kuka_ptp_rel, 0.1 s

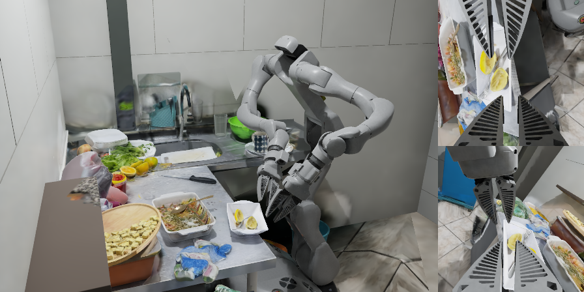R joints -16 14 -91 -88 18 -50 -26, 347 458 88, 54 72 -44, 80 -28 53, 26. L joints 111 53 -57 -98 24 -37 -45, 363 556 75, 58 -13 -80, -77 22 -59, 28. Camera 986 1682 810, -33 -88 -34, -94 35 0

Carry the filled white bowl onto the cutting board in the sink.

R: PTP_REL {A1 0.29, A2 -0.75, A3 -1.47, A4 -0.24, A5 -0.70, A6 0.74, A7 0.08}
R: GRIP(26.6)
L: GRIP(27.5)
